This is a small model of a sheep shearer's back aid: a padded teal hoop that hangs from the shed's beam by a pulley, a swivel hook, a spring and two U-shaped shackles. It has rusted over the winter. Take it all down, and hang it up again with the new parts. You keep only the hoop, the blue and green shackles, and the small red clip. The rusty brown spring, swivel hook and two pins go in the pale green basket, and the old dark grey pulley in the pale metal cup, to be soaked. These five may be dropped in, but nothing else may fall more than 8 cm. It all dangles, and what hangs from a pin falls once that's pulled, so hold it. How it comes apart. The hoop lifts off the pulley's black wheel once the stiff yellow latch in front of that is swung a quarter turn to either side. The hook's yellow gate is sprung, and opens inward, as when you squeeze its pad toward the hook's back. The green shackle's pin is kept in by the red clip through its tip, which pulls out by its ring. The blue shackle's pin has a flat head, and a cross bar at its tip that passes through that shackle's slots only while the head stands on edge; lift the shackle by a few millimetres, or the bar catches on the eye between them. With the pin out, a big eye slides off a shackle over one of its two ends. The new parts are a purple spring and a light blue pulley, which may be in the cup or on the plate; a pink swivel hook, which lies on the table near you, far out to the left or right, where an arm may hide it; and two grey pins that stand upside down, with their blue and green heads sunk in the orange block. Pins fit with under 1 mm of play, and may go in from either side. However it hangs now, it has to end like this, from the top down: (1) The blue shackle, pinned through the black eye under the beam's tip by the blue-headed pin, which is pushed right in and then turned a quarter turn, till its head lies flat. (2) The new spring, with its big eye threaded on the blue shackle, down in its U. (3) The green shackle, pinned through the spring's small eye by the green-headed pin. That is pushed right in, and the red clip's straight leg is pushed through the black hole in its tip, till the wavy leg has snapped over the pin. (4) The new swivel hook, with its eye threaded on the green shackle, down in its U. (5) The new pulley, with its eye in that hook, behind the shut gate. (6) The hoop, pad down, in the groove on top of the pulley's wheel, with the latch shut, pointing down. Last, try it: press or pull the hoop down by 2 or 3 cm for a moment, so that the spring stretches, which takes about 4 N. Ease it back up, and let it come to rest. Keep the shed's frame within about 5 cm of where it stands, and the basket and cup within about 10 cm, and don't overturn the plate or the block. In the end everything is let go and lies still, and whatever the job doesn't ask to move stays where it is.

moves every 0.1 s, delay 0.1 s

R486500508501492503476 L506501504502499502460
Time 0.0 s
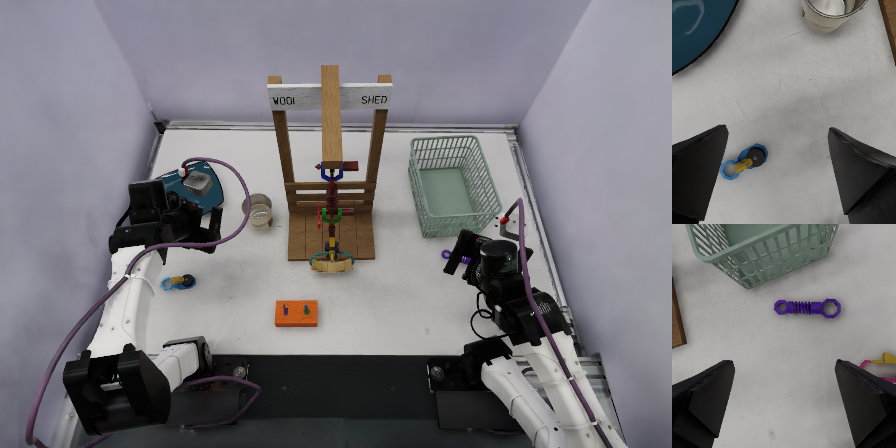C559 R576698345516559579596510474082 L424705365518572567596502472082

R473501517501484505476 L511502508503497504460
R455505526502473508482 L527506510506498507460
R442509532503465510500 L541505513511500509486
R432511535505458513500 L553503513516500508491
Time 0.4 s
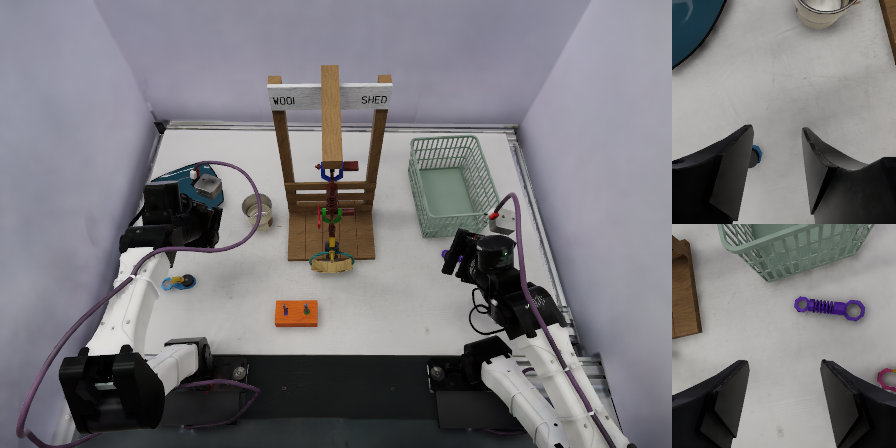C559 R567701349498563578599514491058 L432710364516574565595508468031

R426508535508454516500 L559499514520498507500
R425503533512451518500 L562492513525495503500
R425498529516449519500 L564486511529493499500
R429492522521448520500 L564481505532490492500
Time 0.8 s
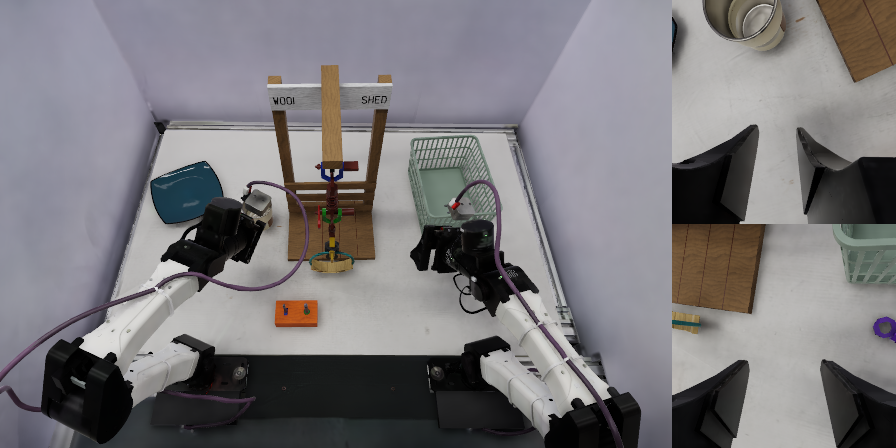C559 R549712358460563566592528528058 L454714362517566573590521461030

R433488516525448521500 L565477500534488487500
R440484510530449521500 L564477491533487481500
R447485505533450520500 L564478483531487476500
R455486500535452519500 L556482477527487473500
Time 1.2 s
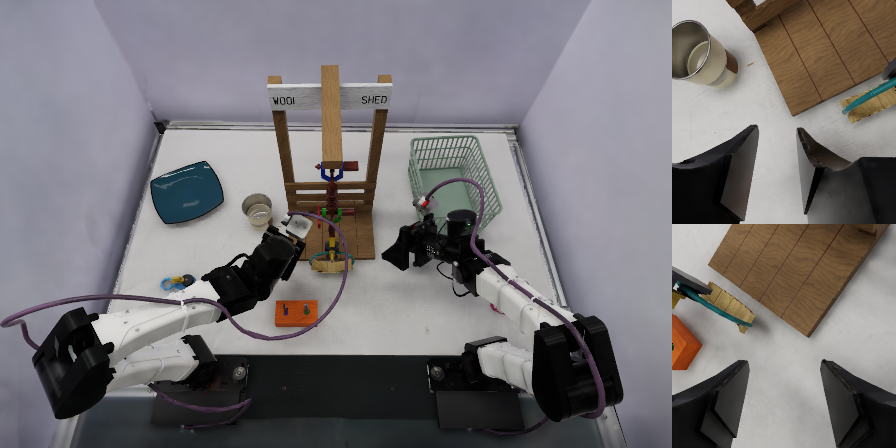C559 R532716362424545546563538568058 L476714356522545587590524464030

R461487496537454519500 L551485475523488472500
R469488494537458518500 L540490477517489473500
R475490492537462517500 L532493480513491474500
R481489492534468514500 L521493486508492477500
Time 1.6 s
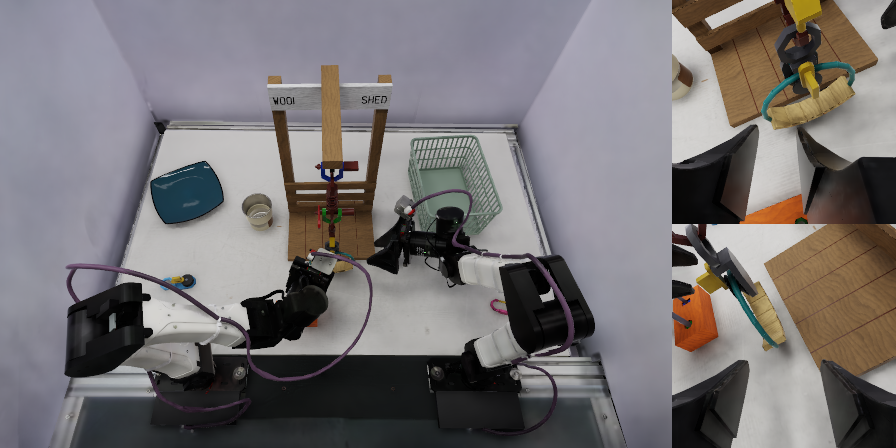C559 R522720361405524521528527592058 L491716346526527593594515469030

R485488493531474512500 L515494490506493481500
R489487495526480510500 L508491496504494485500
R491487498521485508500 L504492499503495489500
R494487500516489506500 L501493501502496492500
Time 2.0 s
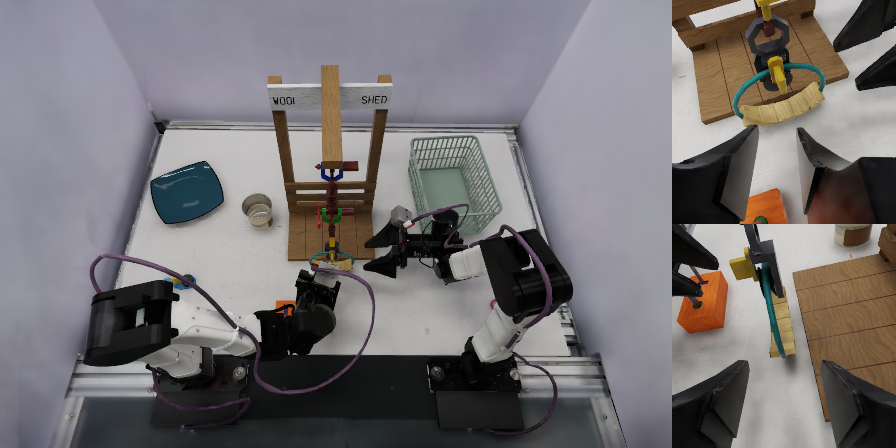C559 R519721359401513507509510599058 L495716344526520594596505472030

R495487502512492505500 L500494500502497494500
R496488502509494504500 L500495500501498496500
R497490501507496503500 L500496500501498496500
R497491501505496502500 L500497500501498497500
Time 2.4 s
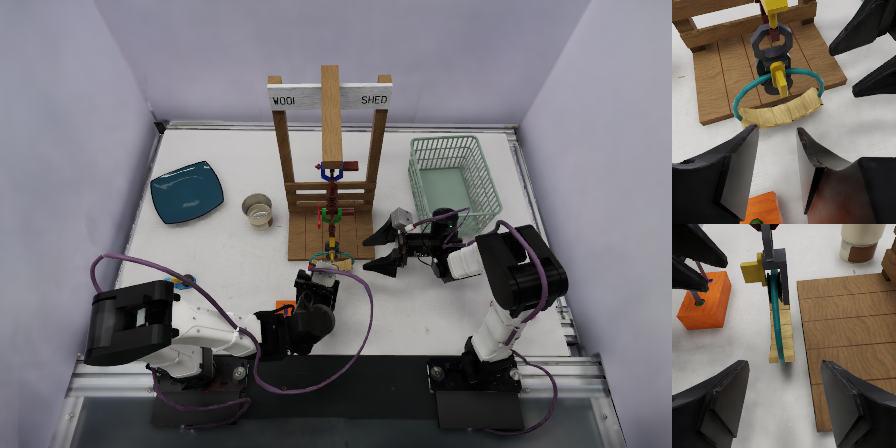C559 R519719359401511504505504600058 L495715344525519595597502474030

R498492501505497502500 L501497499
R498493501504497502500 L500499499
R499495500502498501500
R499497500
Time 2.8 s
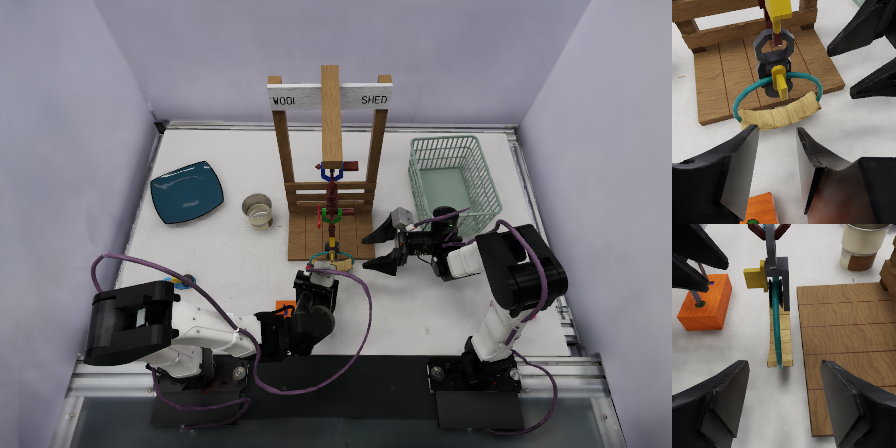C559 R518718359400509502502500600058 L495714344524517595597500475030

hold
hold
hold
hold
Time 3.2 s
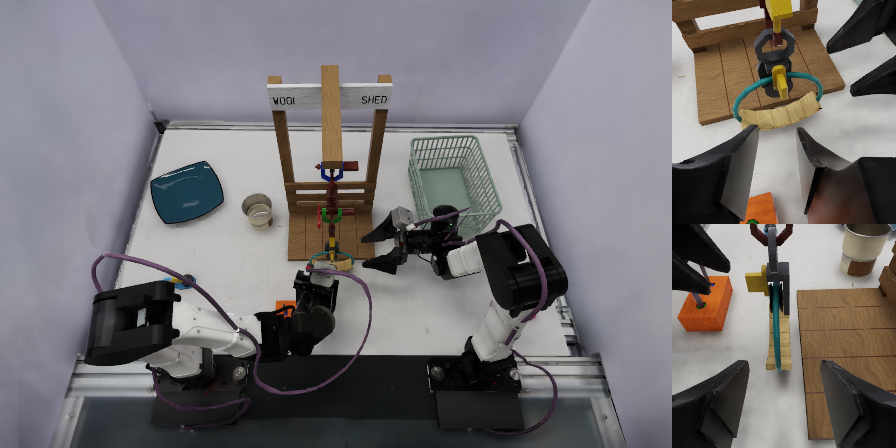C559 R518717360400508502501499600058 L495714344524517595597500475030

hold
hold
hold
hold
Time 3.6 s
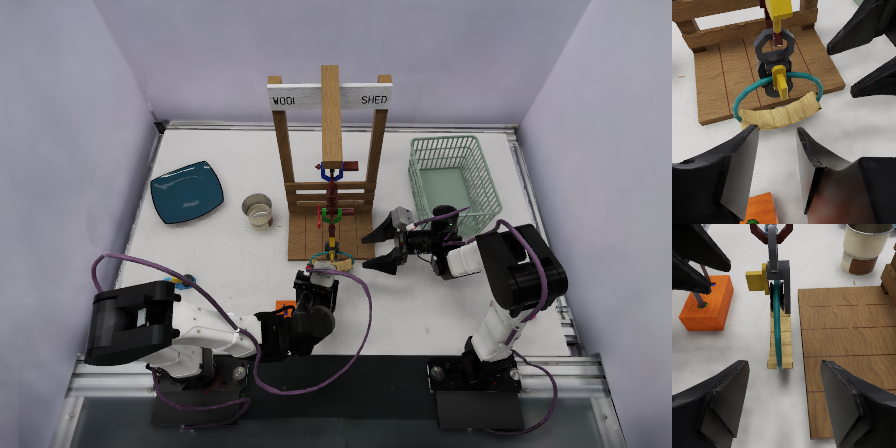C559 R518718360400509501501501600058 L495714344524517595597500475030

hold
hold
L501501501
hold
L503499502499499499500
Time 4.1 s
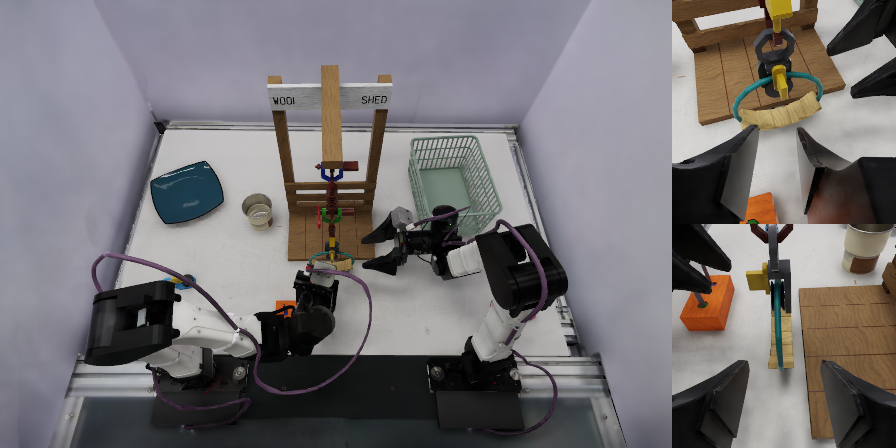C559 R518718359400509501501501600058 L495715344524517595597500475030

L504497503
L506496506499498498500
L508494508499498497500
L511494511500498497500
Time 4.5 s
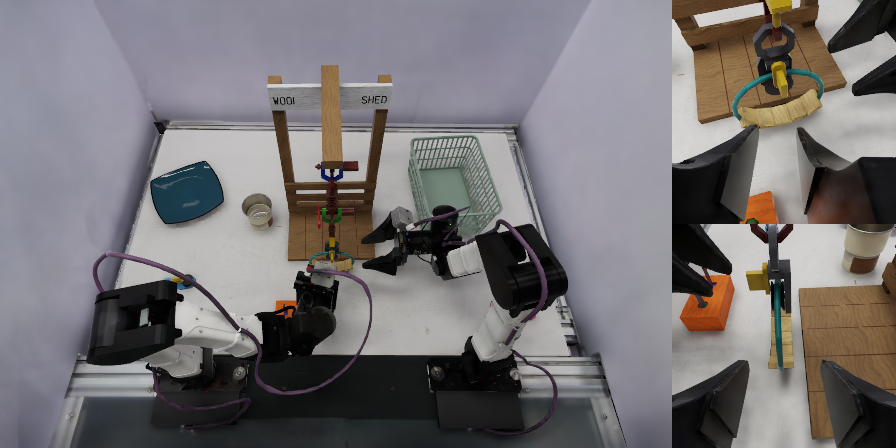C559 R518718359400509501501501600058 L495716344524518595597501476030

L511493515500499497500
L511493517500499497500
L512492518500500496500
L514489517501501495500
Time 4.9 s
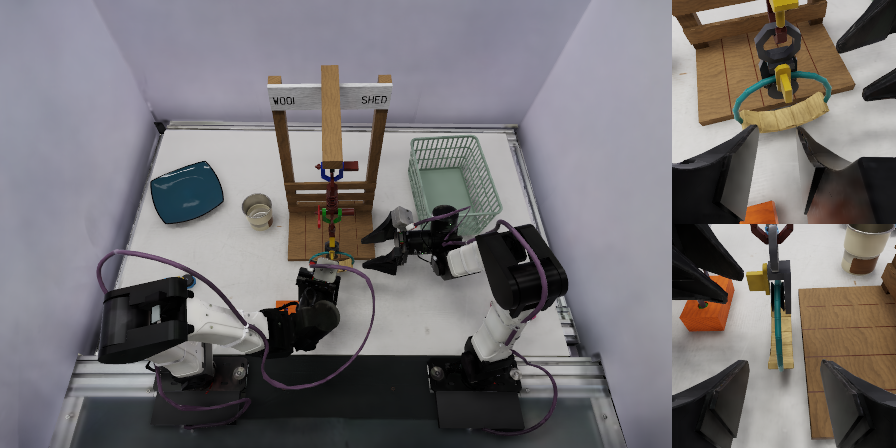C559 R518717359400509501501501600058 L495718348520519596598502479030

L515489516501502495500
L514489514501502495500
L514488513501502495500
L514487511501502495500
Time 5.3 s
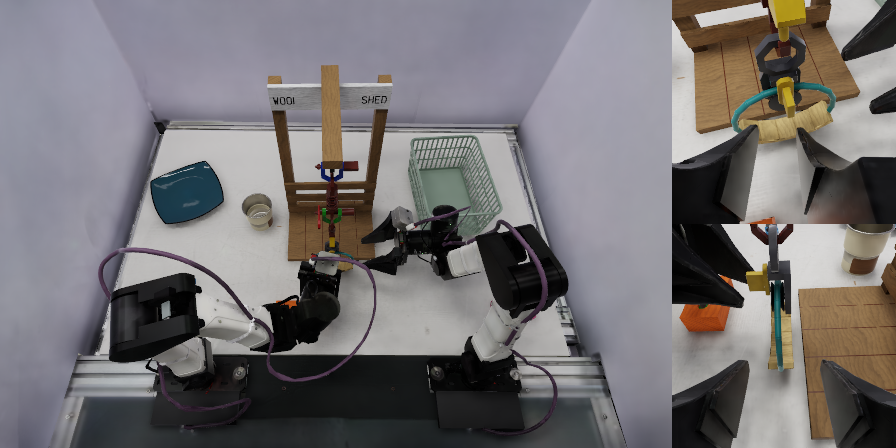C559 R518717359400509501501501600058 L496719351520520596598501479030

L513487509501502496500
L512487507501501496500
L511487506501501496500
L511488505501501496500
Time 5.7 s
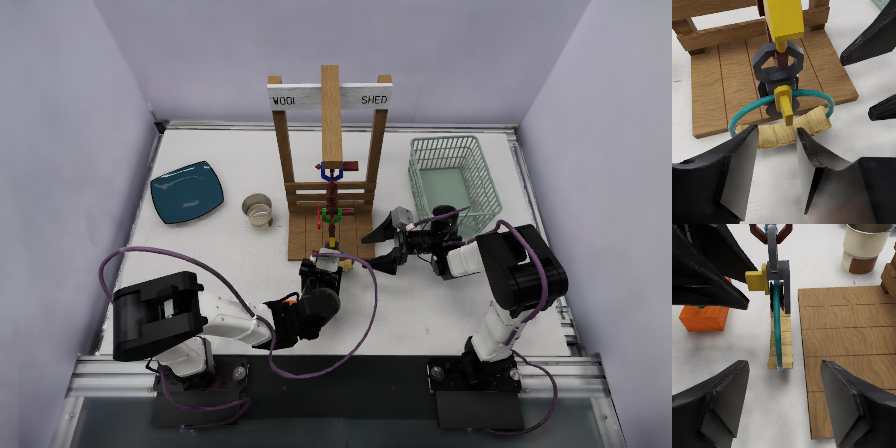C559 R518717360400509502502501600058 L497718352521520596598501479030

L510489505501501497500
L509489505501501497500
L508490504501501497500
L505493502
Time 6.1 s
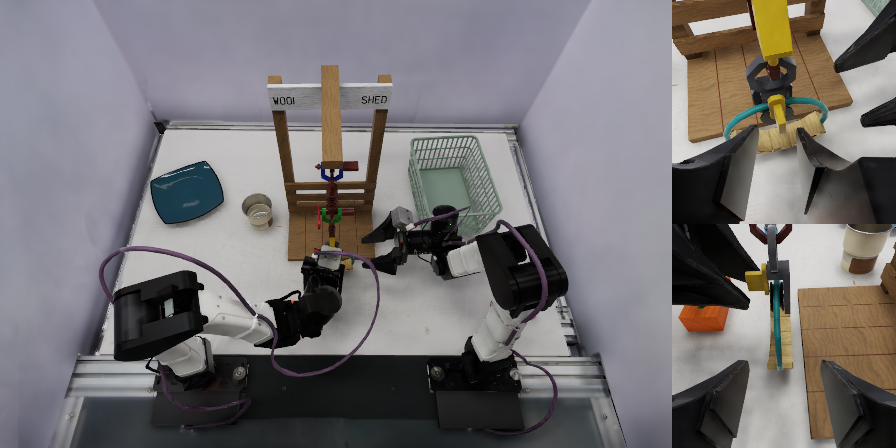C559 R518717360400509502502500600058 L498716353521519596598499478030

L503497501
L501498500
hold
hold
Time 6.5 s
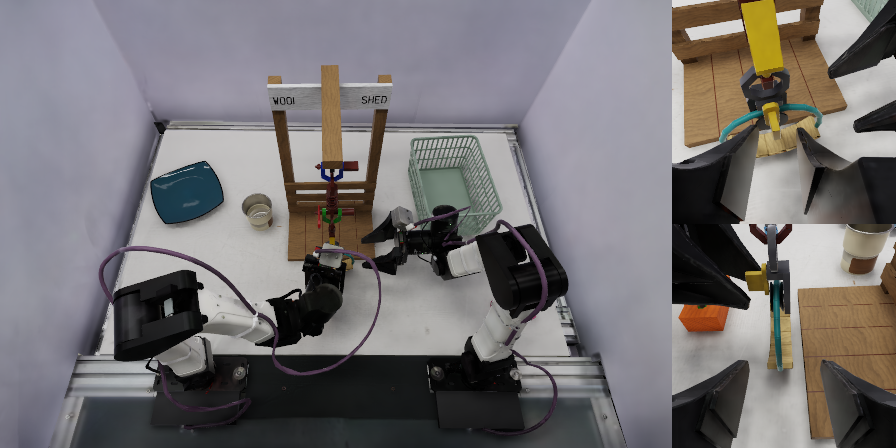C559 R518717360400509502502500600058 L499716353522519596597498478030

hold
R498498496499499500500 L500499500500500500469
R496496492497498500500 L500499500500500500469
R496496492497498500500 L500500500500500500481
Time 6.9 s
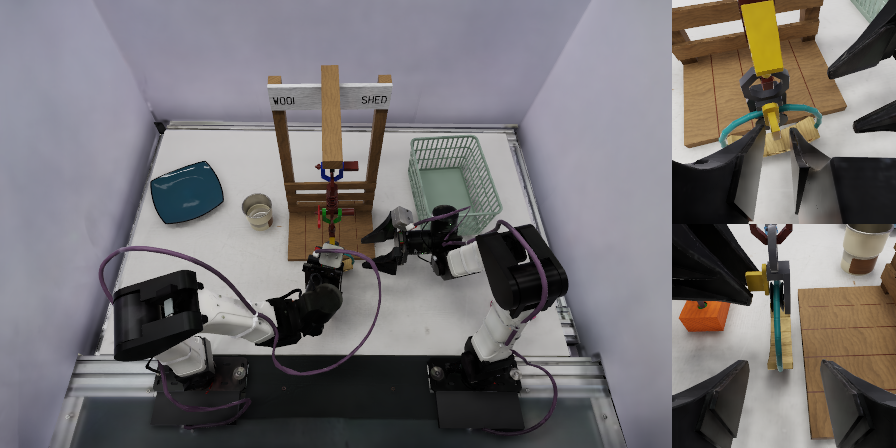C559 R518717359400509501501500600058 L499716353522519596597498478007

R498498494496498500500 L500500500500500500493
R500502496495499500500 L500499500500500500493
R501504496495500499500 L500499500501500500493
R501504497495500499500 L502499500501502500493
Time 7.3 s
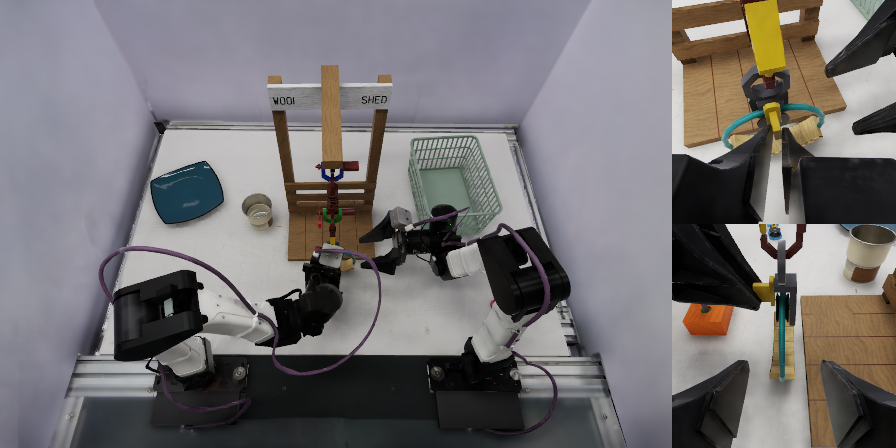C559 R517715358400508500500498600058 L499716353522519596597498478007

R501504497495500499500 L503498500501504499493
R501503497495500500500 L502499499500508499493
R500503497496500500500 L500500499500511499493
R500502498 L497502497500517500493
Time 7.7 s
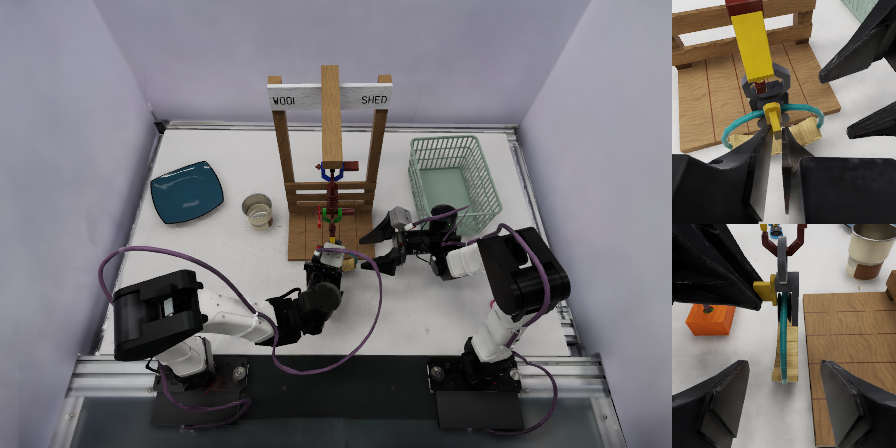C559 R517716358400509500500502600058 L501715354527518594596498473007

R500502498 L496502495500521500493
R500502499 L496501495500526500493
R500502499 L498500494500530499493
R500503499 L500500493501533499493
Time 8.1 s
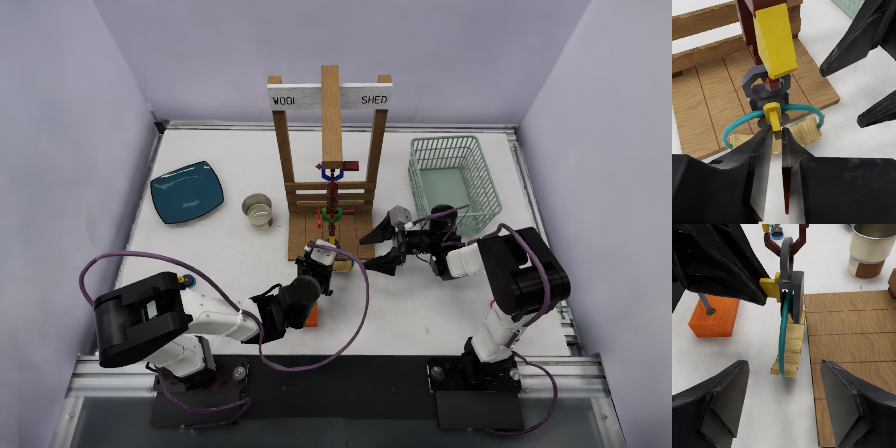C559 R517715358400508500500503600058 L497716355543519588590498457007

R501503498 L503501490501536499493
R501503499 L506501487501538499493
R500502499 L507501485501539499493
L507501484501539499493
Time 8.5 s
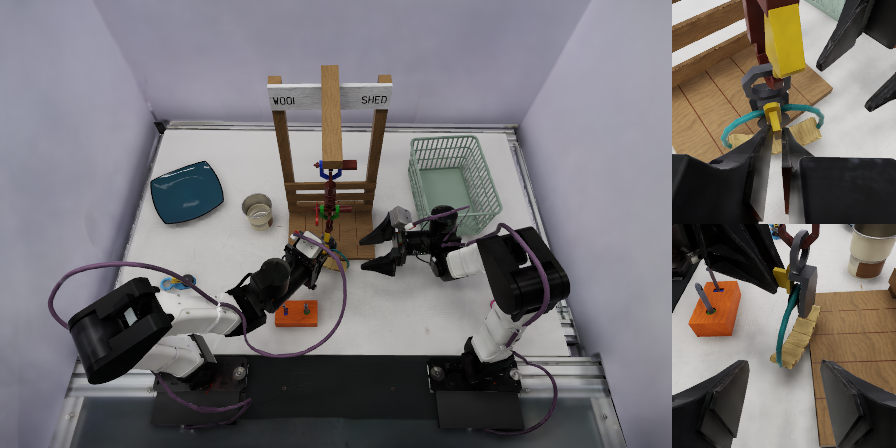C559 R517716358400508500500503600058 L495716357562520576578497438007

L507501482501539499493
L507502481501540499494
L507503481500540500494
L508502484500539500494
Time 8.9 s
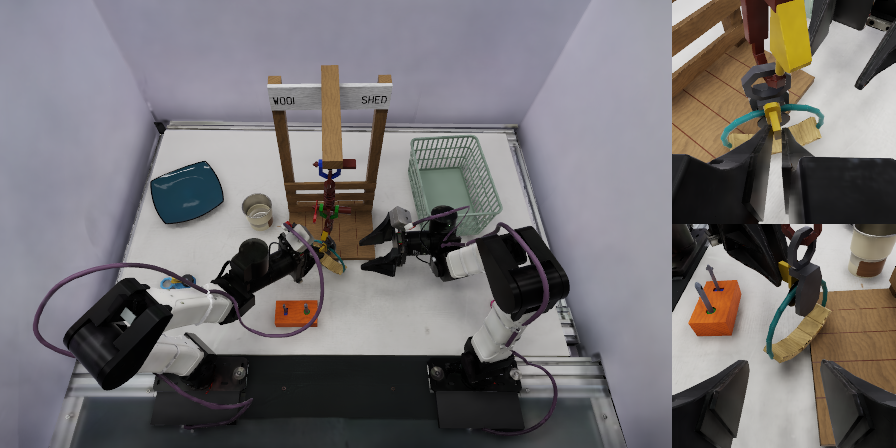C559 R517716358400508500500503600058 L493716358583519553554496416007

L508503485499538500494
L507503485499536500494
L506502485498534499494
L504502485498529499494
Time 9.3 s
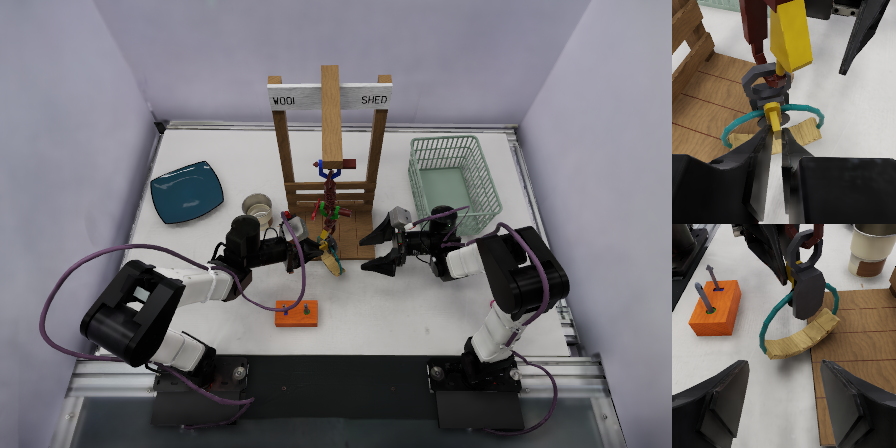C559 R517716358400508500500503600058 L494715359594519528529497404007

L503501486498525499494
L503503486497520499494
L502503487497516500494
L501505488496511500494
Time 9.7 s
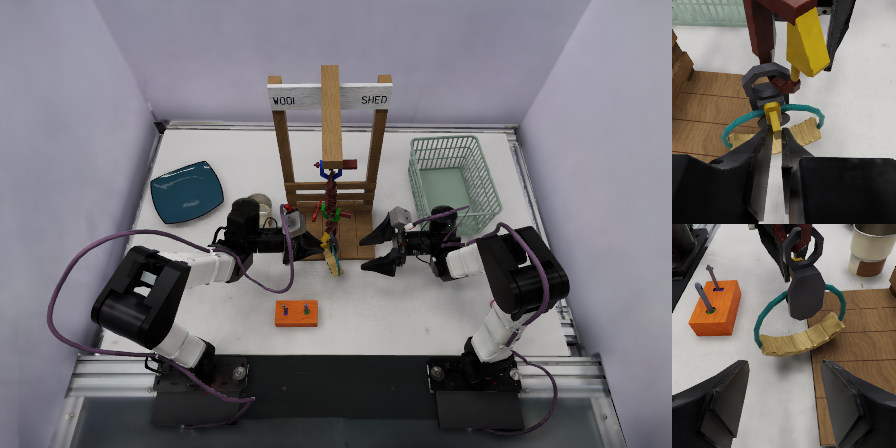C559 R517716358400508500500503600058 L495714359598518512512498401007

L500505488496508500494
L500505489496506500494
L500505490496505500494
L500505491496504500494
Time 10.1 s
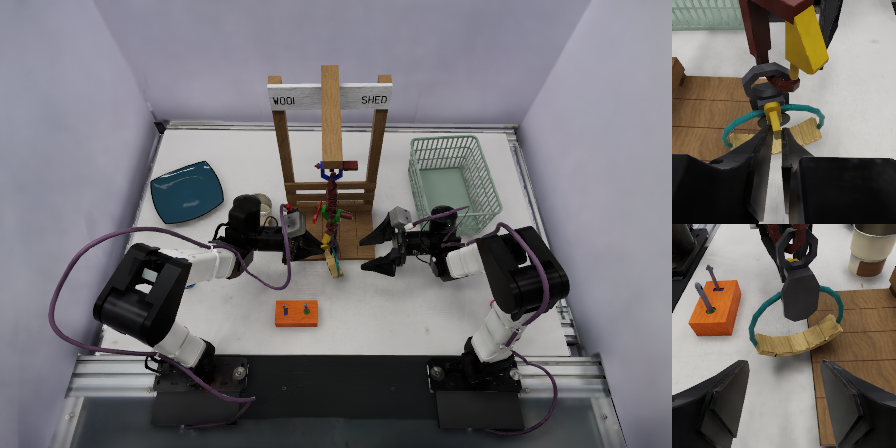C559 R517716358400508500500503600058 L495714359598518508508499400007

L500504492496504500494
L500504493496503500494
L500503495497502500494
L500501497
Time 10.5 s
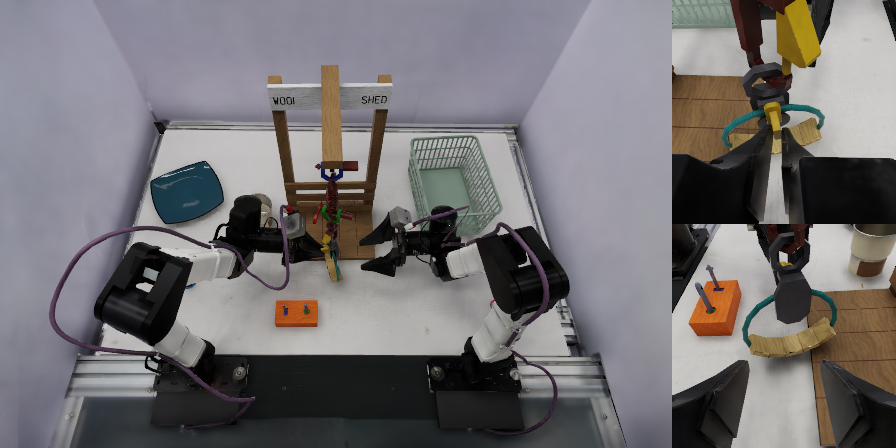C559 R517716358400508500500503600058 L495715357598518505505496400007

hold
hold
hold
hold
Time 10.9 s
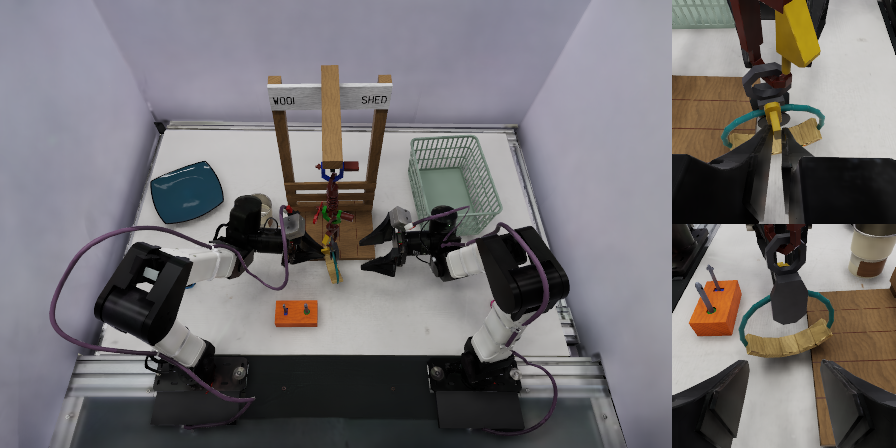C559 R517716358400508499500503600058 L495715356598518504505496400007

R500501500500498500500
R500502499500497499500
R499503500499495499500
R499502502500494499500
R498501503500492500500
R499503503499491500500
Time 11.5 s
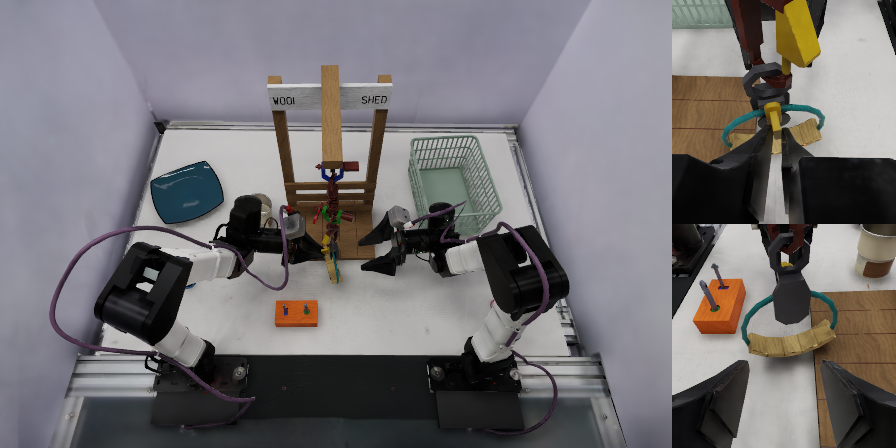C559 R517716358401509494495503600058 L495715356598518504505496400007

R499505501498491500500
R500505499497491499500
R500503499498491500500
R500500500499491500500
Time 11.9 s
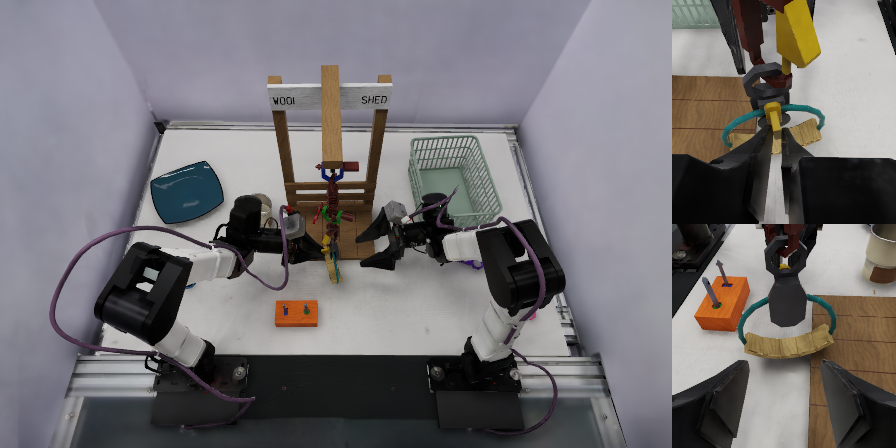C559 R515716360401509486487502599058 L495715356598518504505496400007

R499499501499492501500
R498499501498493501500
R498500496497495501500
R498500493497496501500
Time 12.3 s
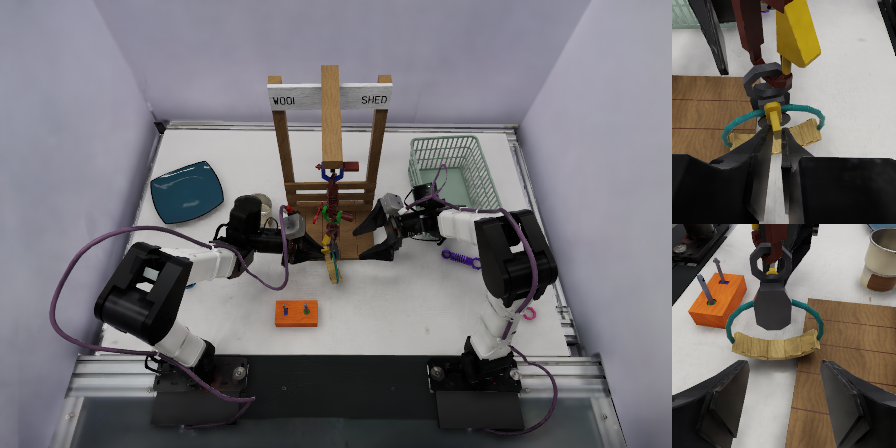C559 R514715365402510481481499598058 L495715356598518504505495400007

R498500490497497501500
R497500492497497502500
R496498495498498502500
R496498496498499502500
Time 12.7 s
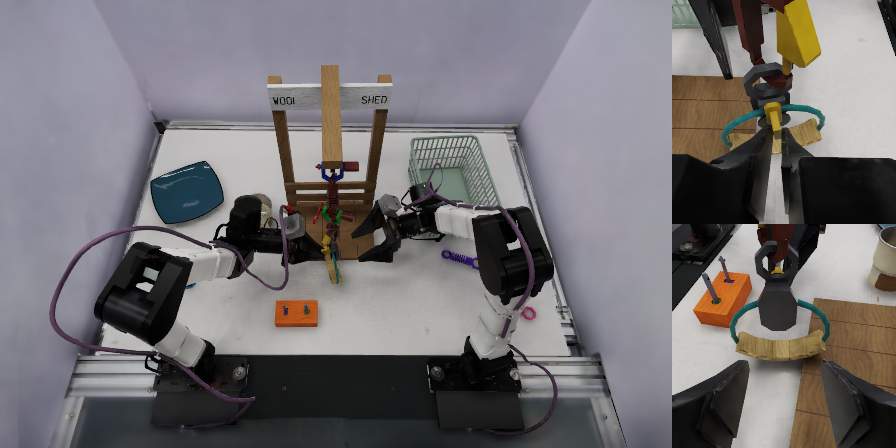C559 R514716363403511479479501598058 L495715356598518504505495400007

R495497497
R496498495
R496497495
R497496495
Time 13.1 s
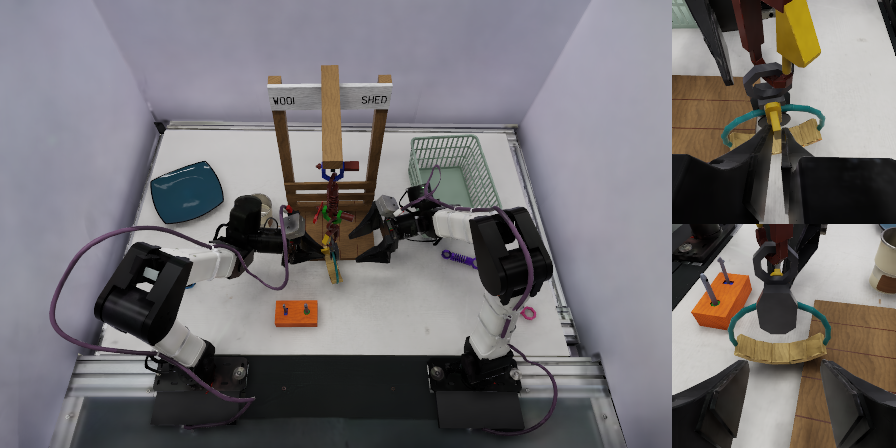C559 R512717362403510479479502598058 L495715356598518504505495400007

R497495496
R497494496
R496494496
R496494495
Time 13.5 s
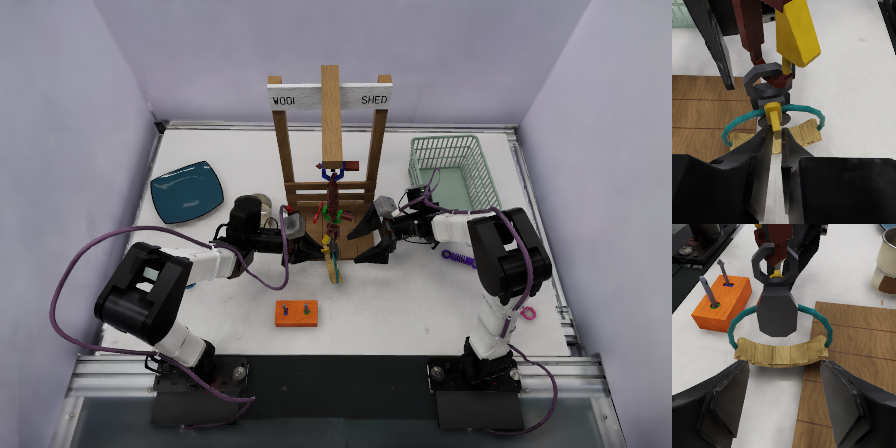C559 R511717362403509479479502598058 L495715356598518504505495400007

R497495495
R497495496
R497495497
R497495497
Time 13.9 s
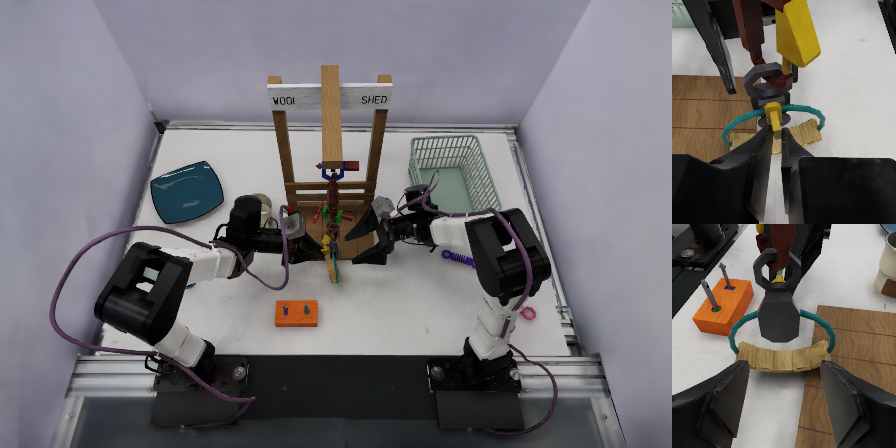C559 R510717361403508478478502598058 L495715356598518504505495400007

R497496497
R497497497
R497497497
R497498497
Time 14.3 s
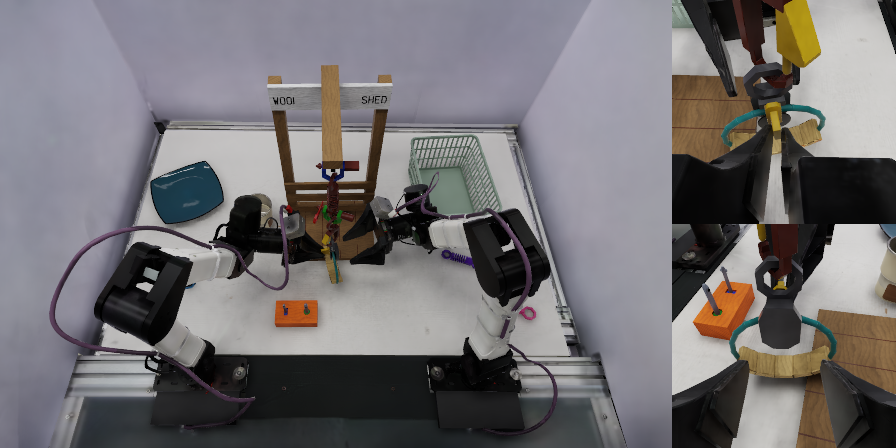C559 R508716361403508477477502597058 L495715356598518504505495400007

R497498498
R497499499
R497500499
R497501499
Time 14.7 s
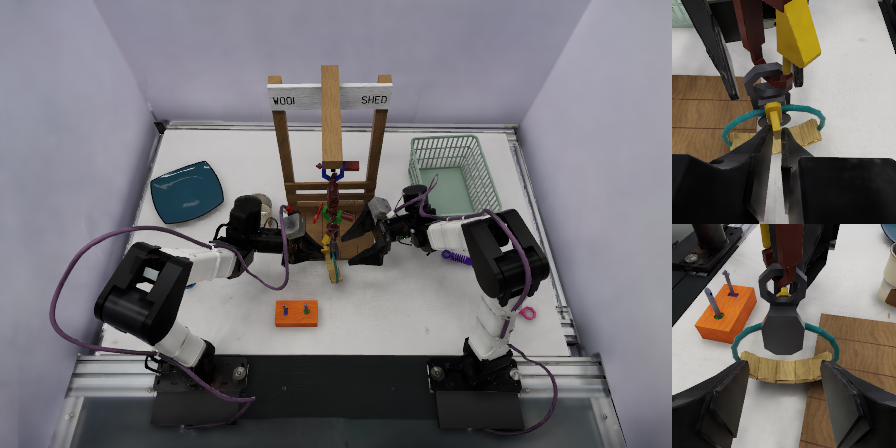C559 R507716360403507476476502597058 L495715356598518504505495400006

R497502499
R497502500
R497503500
R497503500499503498500
